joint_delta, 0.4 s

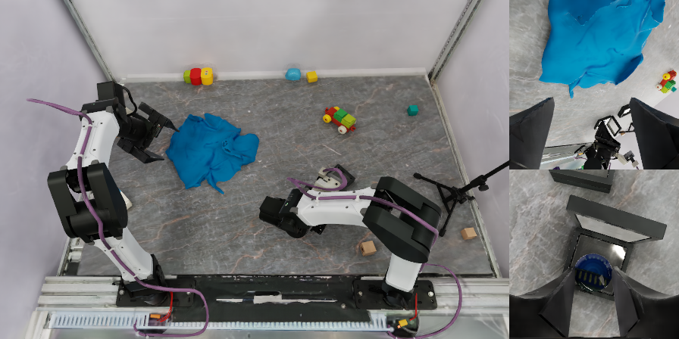R joints 61 103 56 -53 50 102, 217 -124 25, 61 -46 -64, -59 -81 1, 42. L joints 12 100 82 -52 21 -46, 381 297 139, 39 -29 -88, 71 -51 48, 85. Camera -168 11 945, 50 4 -87, 1 -100 -4

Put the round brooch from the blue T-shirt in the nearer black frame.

R492481504487502488458 L500500500500500500501
